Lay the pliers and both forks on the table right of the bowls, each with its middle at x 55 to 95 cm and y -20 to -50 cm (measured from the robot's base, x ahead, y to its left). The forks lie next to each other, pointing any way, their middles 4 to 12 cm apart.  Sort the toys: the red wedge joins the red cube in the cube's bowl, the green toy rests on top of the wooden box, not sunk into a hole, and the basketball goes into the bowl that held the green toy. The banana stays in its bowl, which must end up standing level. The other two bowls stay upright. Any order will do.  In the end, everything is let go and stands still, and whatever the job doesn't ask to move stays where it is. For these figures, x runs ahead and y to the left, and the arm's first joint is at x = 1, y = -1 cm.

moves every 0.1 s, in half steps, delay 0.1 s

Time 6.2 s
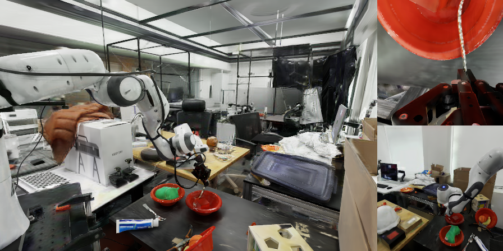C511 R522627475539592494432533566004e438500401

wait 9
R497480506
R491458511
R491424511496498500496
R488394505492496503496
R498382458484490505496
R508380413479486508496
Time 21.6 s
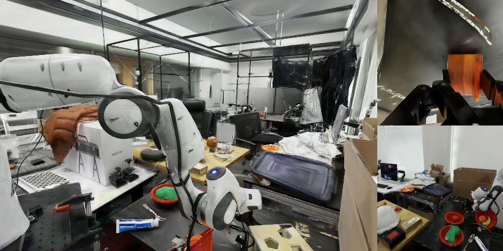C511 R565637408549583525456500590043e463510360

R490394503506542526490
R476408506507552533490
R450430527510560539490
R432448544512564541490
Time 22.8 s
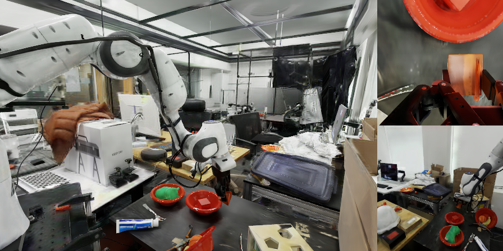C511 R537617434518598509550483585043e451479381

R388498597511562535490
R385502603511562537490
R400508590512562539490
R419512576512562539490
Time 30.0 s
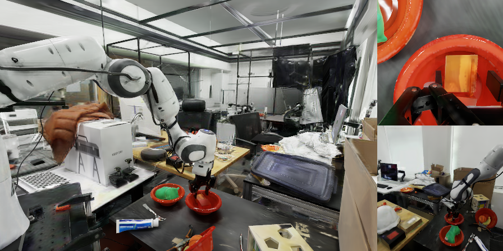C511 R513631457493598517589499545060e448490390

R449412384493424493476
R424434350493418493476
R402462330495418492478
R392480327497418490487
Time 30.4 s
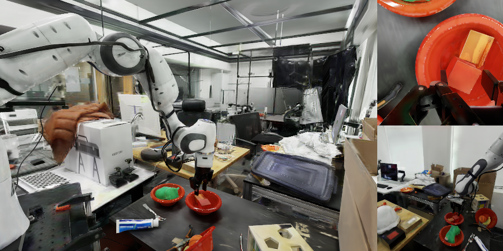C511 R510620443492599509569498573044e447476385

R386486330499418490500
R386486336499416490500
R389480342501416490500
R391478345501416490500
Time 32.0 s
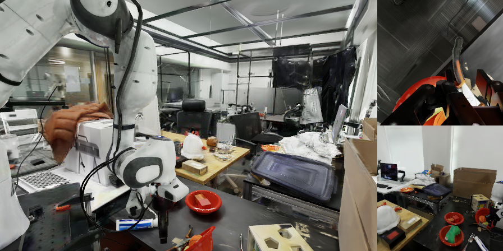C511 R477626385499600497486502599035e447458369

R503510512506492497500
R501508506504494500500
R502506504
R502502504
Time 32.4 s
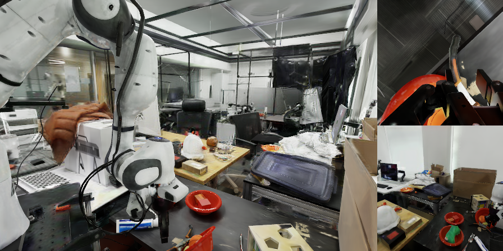C511 R477627386500600499482501598035e448459370

hold
hold
hold
hold
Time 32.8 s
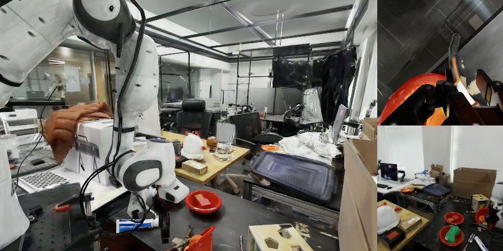C511 R478627386500600500481500598035e448460369

hold
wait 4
R493514491498496500500
R486528483498490500500
R486542481498492500500
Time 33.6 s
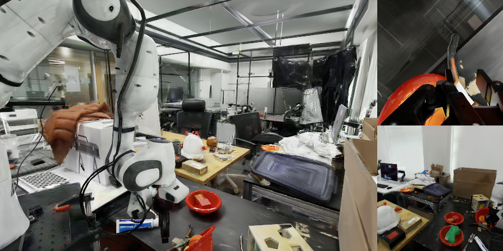C511 R477627387500600501480499598035e449460369

R490552483
R497556488
R503558494
R508552495
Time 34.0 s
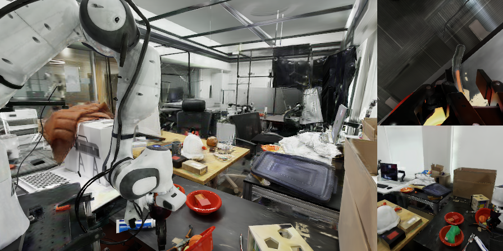C511 R475633385498600500478499598035e451465370

R510546497
R510536497
R510530497
R510522497
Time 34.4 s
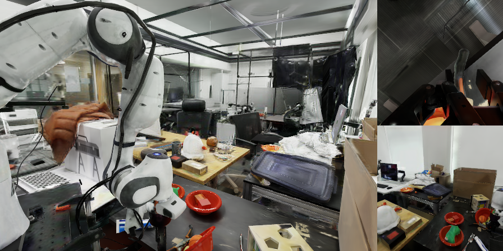C511 R475639384498600501478499598035e453471371

R510518497
R510512497
R508510497
R508506495
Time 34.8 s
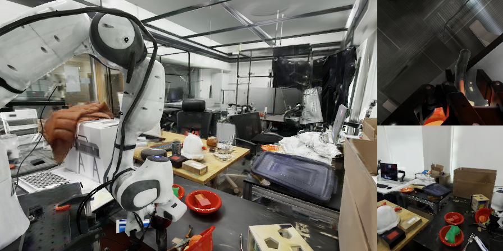C511 R475641385498600501478499598035e454473371

R508506495
R508506495
R506506495
R504506498
R502504500
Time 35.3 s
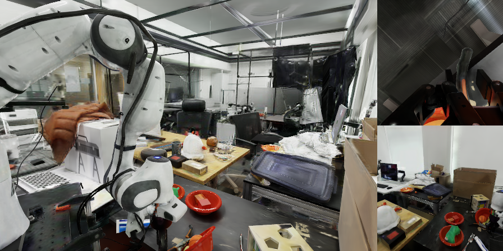C511 R476641384499600500477499597035e454473372

hold
hold
hold
R502498498500502500464
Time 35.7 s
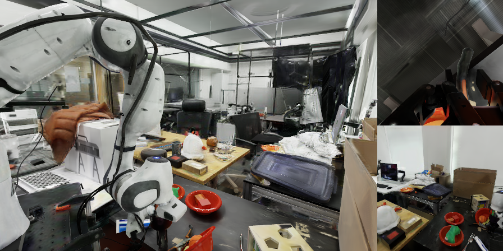C511 R476642384500600500477500597035e453474373

R500498498500500500464
R500498500500500500466
R498498500502500500476
R498498500502500500485
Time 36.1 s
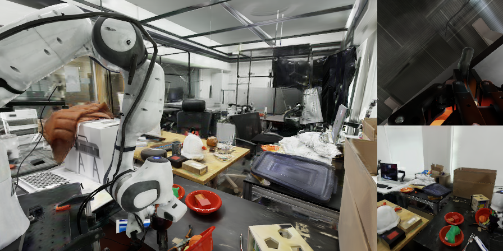C511 R476642384500600500477500597014e453474373

R498498500500500500486
R498498500500500500486
R498498500500500500486
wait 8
R499478508
R499458514
R499420516504510502490
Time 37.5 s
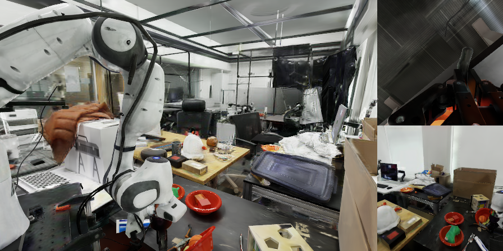C511 R476641384500600500477500597013e453473373

R497384514508522501490
R503344510514538505490
R506314501519548506490
R547322508521556508490
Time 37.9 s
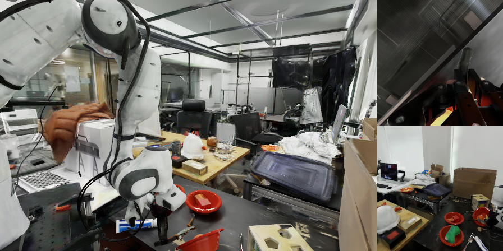C511 R477629389502600506488495599013e450463368

R585338512521560508490
R623384525519558506490
R644426539517552506490
R658466556517550506490
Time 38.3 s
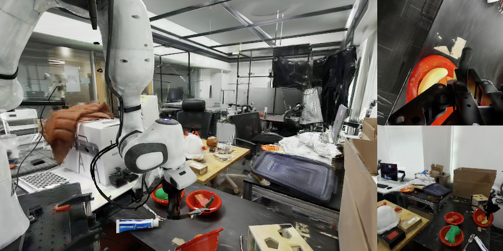C511 R490608391503599516517483597013e446449350

R667490569519548508490
R674504576521548508490
R680514576523548508490
R686518573523550508490
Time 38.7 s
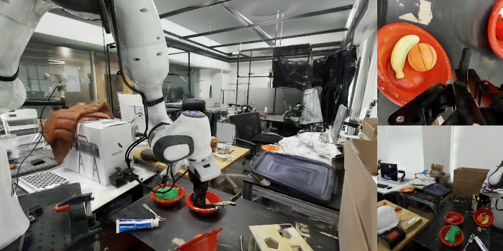C511 R513603399508597523539476589013e449453348

R687518571523550508490
R689516571523548508490
R692516575521546508490
R690534575523550506490
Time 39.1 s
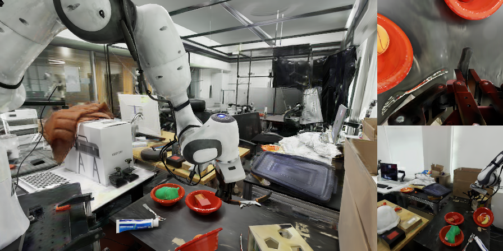C511 R538604408513594531560468573013e457465349

R688552573523554506490
R656600558525558506490
R625640545527562506490
R585656528522556504490
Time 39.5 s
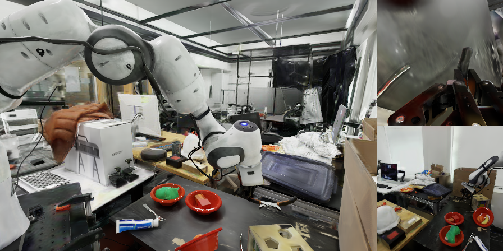C511 R560610417519591537578463551013e462484355

R562654514518548502490
R547622506514536499490
R543590504512528497490
R540554502510520495490
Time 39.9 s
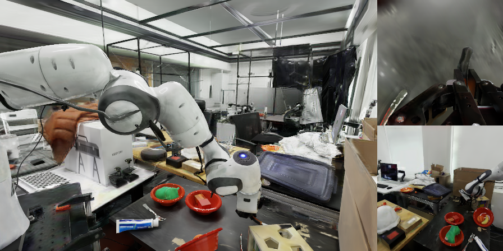C511 R564632419525589539588462530013e463507360

R539532504508514495490
R535518505506510497490
R530512503504506498490
R524506504504506500490
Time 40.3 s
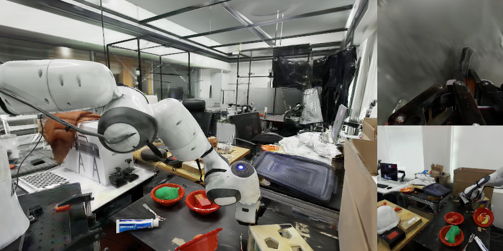C511 R567639419528587540588460525013e461517361

R520502502
R518500500
R516498499
R514498499
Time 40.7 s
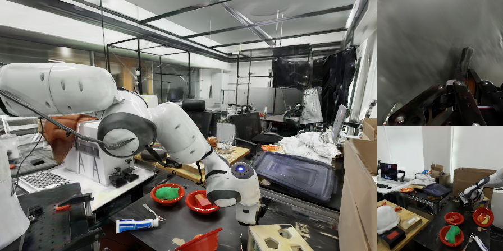C511 R568640420529587540588459524013e461519362

R512498499
R510498499
R506498499
hold
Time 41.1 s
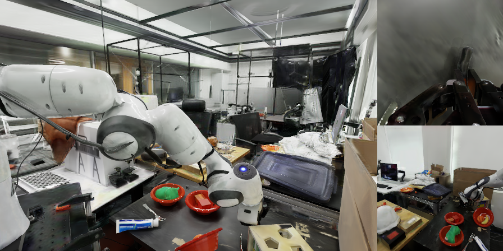C511 R569640420529587540589460522013e460521362

hold
R498500500500498500515
R498500500500498500515
R498500498500498500515
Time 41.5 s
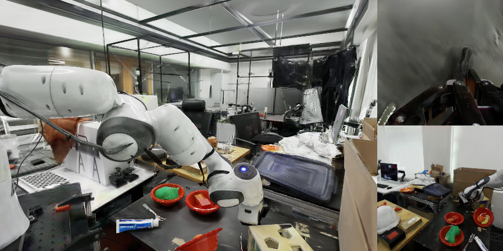C511 R570640420529587541589460522017e460522362

R498500498500498500508
R496502498
R496502498
R496502498
R496502498
R496502498
R496502498
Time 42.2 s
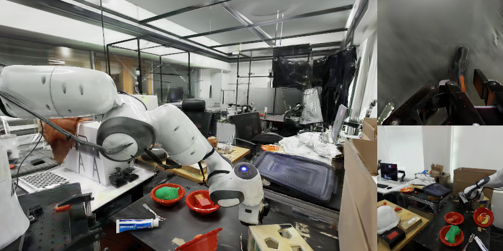C511 R570639420529587541589460522028e460522362

R496502498
hold
hold
hold
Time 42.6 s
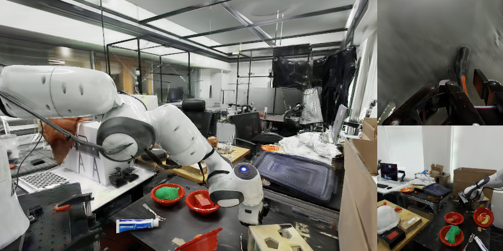C511 R569640420529587541589460523028e460522362

hold
hold
hold
hold
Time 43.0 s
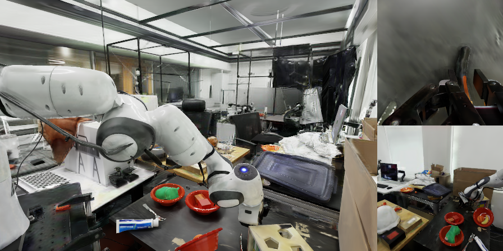C511 R569640420529587541589460523028e460521361

R491478491496498500500
R480458482492496501500
R443434473488490501500
R409418466484486501500
R364424466480484504500
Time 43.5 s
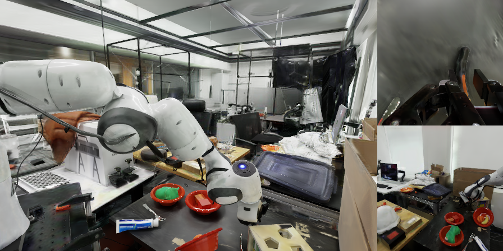C511 R567636419529587540588459525028e462514361

R326438470479484508500
R291468475479484510500
R271492475477484512500
R275498477479486508500
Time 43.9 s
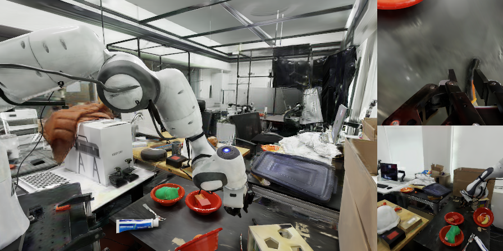C511 R549628419525590536585462535028e463493360

R296488485480488504500
R314478491480488502500
R327474496480488502500
R335472501480488500500
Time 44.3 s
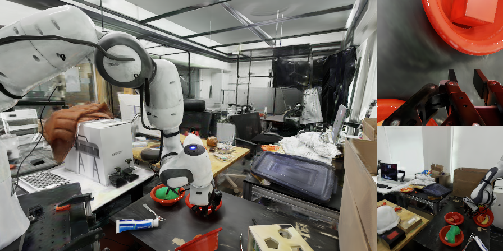C511 R518630420519593531584468545028e459481364

R342474507480488498500
R347476516480488498500
R352476524480490498500
R357476535482492496500
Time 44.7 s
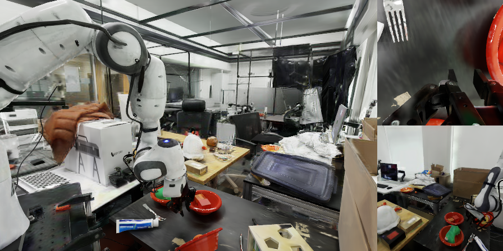C511 R491630424514596524579474555028e452473376

R363476543484492495500
R372482548486494495500
R382486549487494495500
R411494540487496495500
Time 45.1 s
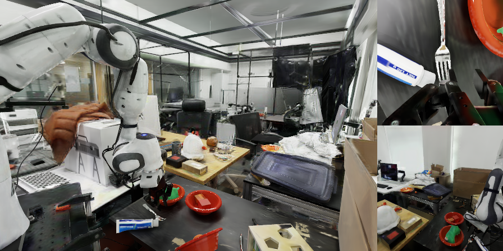C511 R466629432511598517575480563028e439469391

R437498534489496495500
R472504523491500495500
R493510515496502496500
R511508509
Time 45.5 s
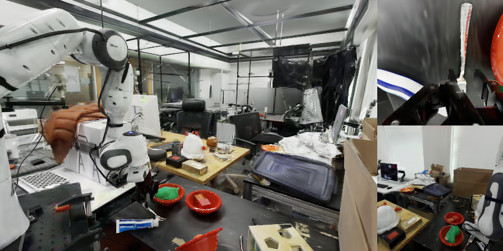C511 R453630437512598513571483568028e427468401

R521508506500506498500
R522508504500508500500
R519506508500506500500
R517506510500506500500
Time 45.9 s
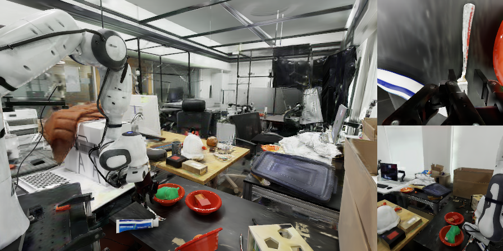C511 R453630436512599512571483569028e425468402

R517506512500506500500
R515504513
R509504511
R503504508
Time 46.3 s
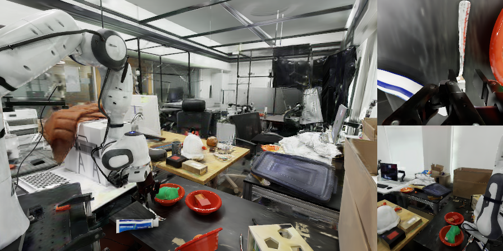C511 R455630437512599512572483567028e425469403

R498504502
hold
hold
hold
